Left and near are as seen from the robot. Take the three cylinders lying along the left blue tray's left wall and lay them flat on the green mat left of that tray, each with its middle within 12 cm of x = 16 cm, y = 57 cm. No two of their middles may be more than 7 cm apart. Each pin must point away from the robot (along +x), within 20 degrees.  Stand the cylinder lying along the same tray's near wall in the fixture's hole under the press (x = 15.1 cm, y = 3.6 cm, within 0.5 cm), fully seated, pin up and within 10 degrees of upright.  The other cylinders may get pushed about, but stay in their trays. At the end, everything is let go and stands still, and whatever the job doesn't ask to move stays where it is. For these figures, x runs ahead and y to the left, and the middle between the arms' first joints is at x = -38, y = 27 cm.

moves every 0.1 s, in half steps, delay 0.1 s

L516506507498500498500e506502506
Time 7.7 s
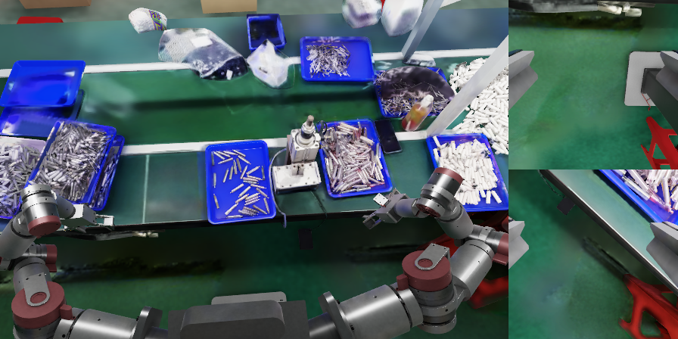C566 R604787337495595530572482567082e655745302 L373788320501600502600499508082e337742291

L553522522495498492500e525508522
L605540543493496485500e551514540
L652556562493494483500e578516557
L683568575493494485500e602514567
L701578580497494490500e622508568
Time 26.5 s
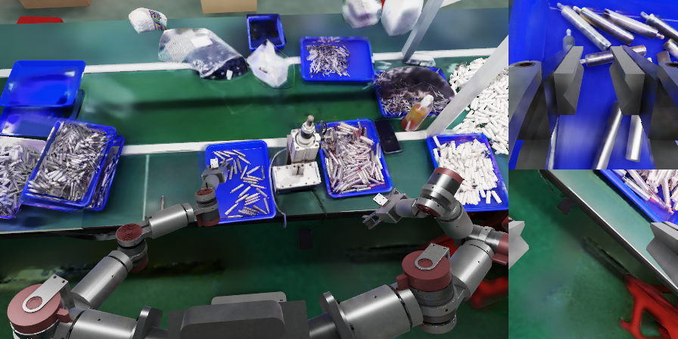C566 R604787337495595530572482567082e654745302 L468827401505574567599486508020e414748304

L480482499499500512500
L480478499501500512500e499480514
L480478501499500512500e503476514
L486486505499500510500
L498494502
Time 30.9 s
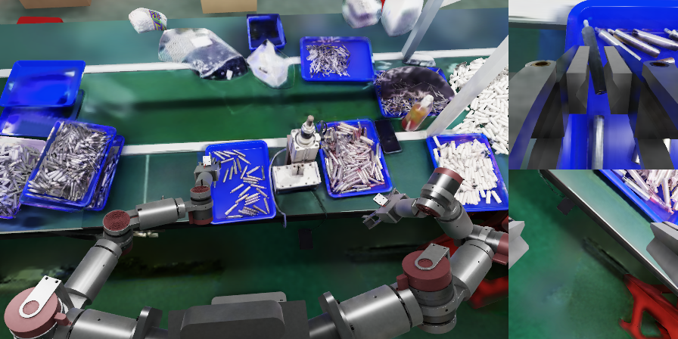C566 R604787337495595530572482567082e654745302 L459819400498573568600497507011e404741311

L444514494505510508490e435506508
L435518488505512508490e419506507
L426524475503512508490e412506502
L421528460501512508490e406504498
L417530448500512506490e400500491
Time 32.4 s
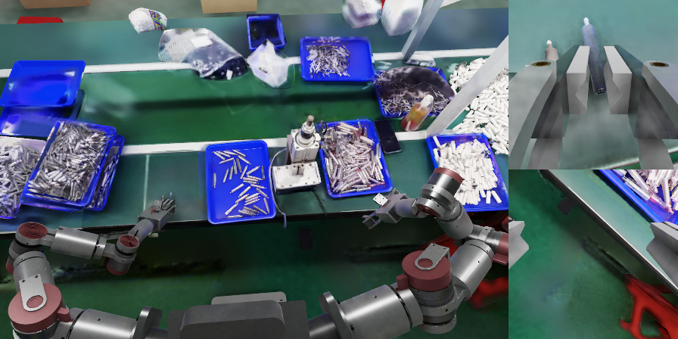C566 R604787337495595530572482567082e654745302 L417831359512576564598500482011e348738302

hold
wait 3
L500506498
L500510500
L498512500
L498508500
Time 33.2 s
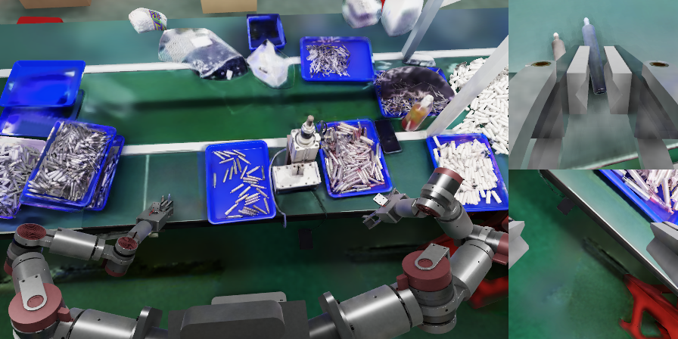C566 R604787337495595530572482567082e654745302 L416832359511576564598500483011e348739301

hold
hold
L502500498500500500514
L500500498500500500506
hold
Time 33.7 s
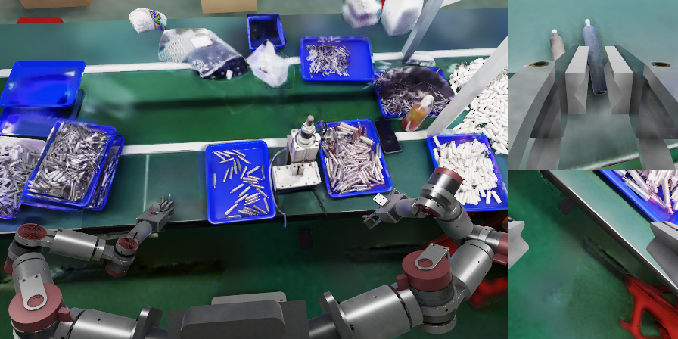C566 R604787337495595530572482567082e654745302 L417833359511576564598500482018e348739301

hold
hold
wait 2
L500490500
L500480502
L500476502500500500504
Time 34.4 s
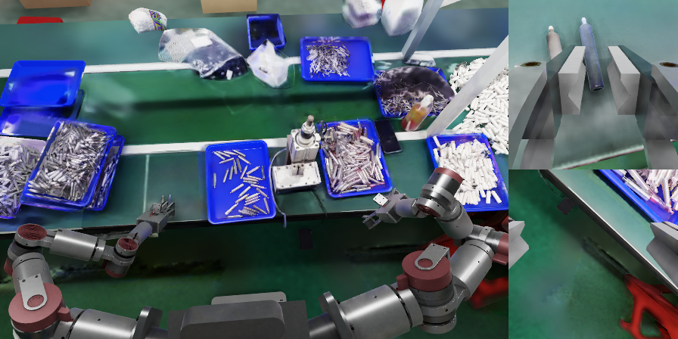C566 R604787337495595530572482567082e654745302 L417832358512577563598500482017e348739301

L500474502
L500484502
L500494502e496506494
Le496508494
hold
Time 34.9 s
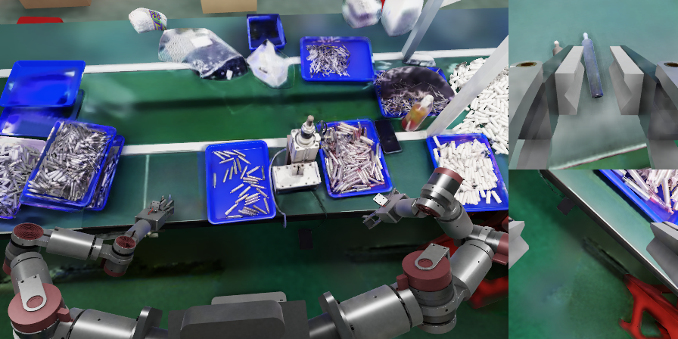C566 R604787337495595530572482567082e654745302 L417828358512576563598500482019e347737301

hold
hold
L500500506e502500502
L501502520500498502500e510502507
L503502538502496506500e521506513
L508498553504496506500e533506520
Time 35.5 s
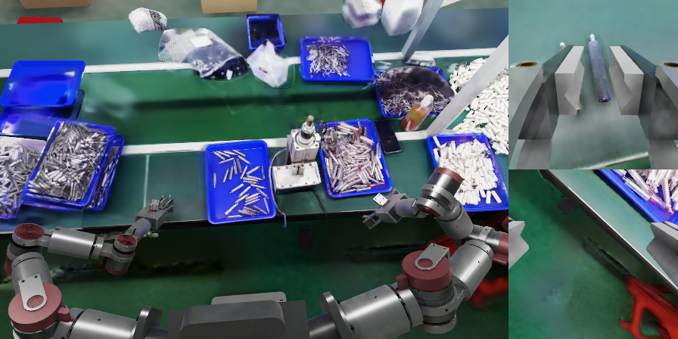C566 R604787337495595530572482567082e654745302 L416829362508577564599503484019e349738302

L514496565504496506500e541506523
L517492575501492508500e552506528
L527490580500490506500e562506530
L535486579498488504500e568504529
L541484571494488500500e574502527
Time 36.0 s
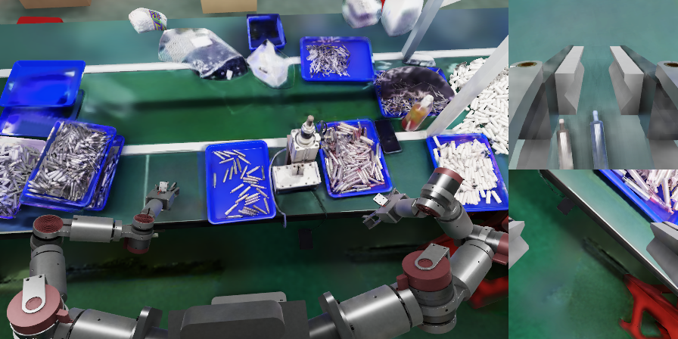C566 R604787337495595530572482567082e654745302 L419828380499576565599510490019e361739308

L552484560490488495500e576500525
L561484548488486493500e583498524
L570486533485488491500e585496520
L579490515481490487500e583492514
L586494502479490485500e582490510
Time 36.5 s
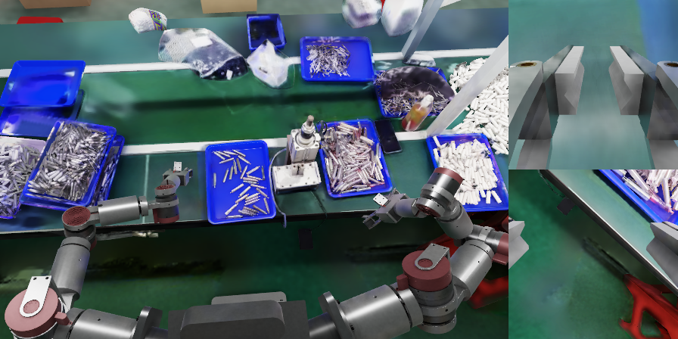C566 R604787337495595530572482567082e654745302 L433824393495584554600504502019e382739314

L589494490479492483500e578490505
L590494478479494483500e570490501
L584498472479496483500e562490498
L578498469481498483500e554490498
L566498472485498487500e544492497
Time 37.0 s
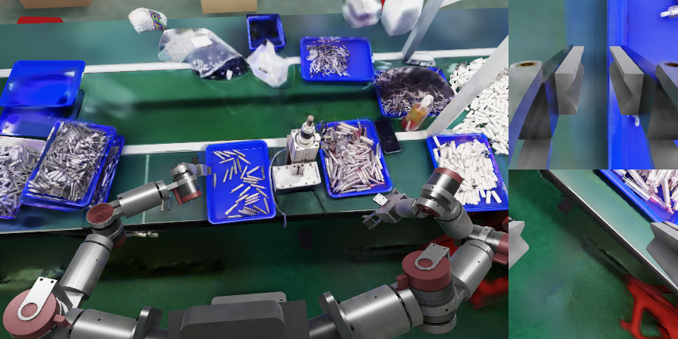C566 R604787337495595530572482567082e654745302 L454824388506593537599491507020e398737315

L550498477489498491500e534492496
L533498484494500494500e518496497
L515498493e504500498
hold
hold
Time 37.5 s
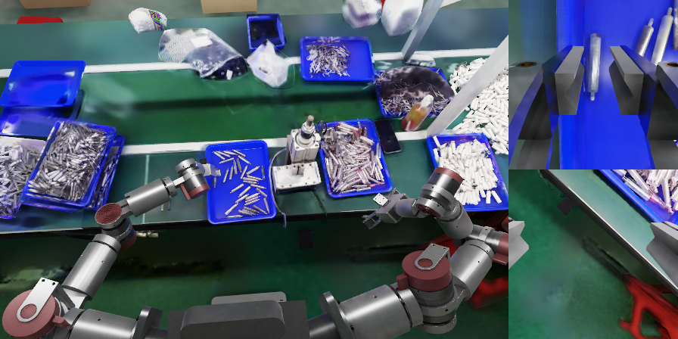C566 R604787337495595530572482567082e654745302 L461823385510594532599486508020e404735314

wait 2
L510504501
L520510501
L520514501
L514518499
L510520499
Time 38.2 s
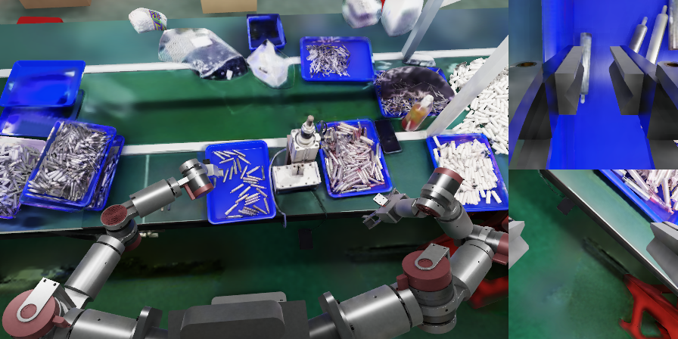C566 R604787337495595530572482567082e654745302 L464825385511594532599486509020e408736313

L508522499
L504516498
L502512498
L503508490
L507504480
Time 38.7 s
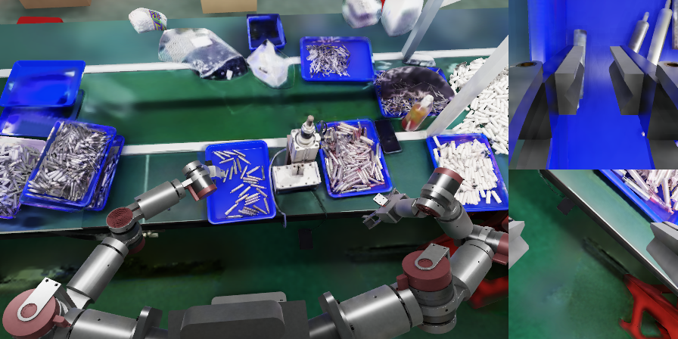C566 R604787337495595530572482567082e654745302 L465829385511594533599486508020e411737312

L507502478
L507502480e488494505
L509502481e492492505
L509502483
L507502488
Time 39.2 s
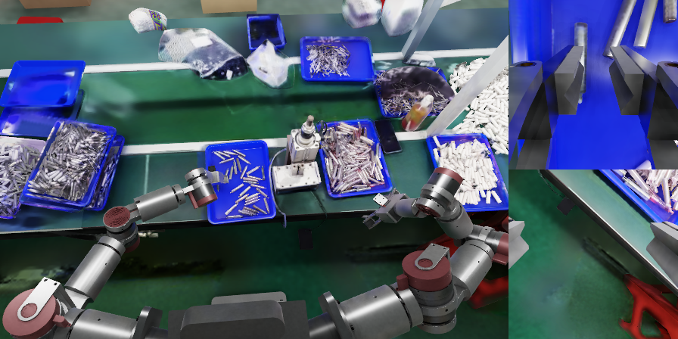C566 R604787337495595530572482567082e654745302 L469829380511594532599485508020e409737312

L507500488
L507500486
L509502487
L505502492
L500494496
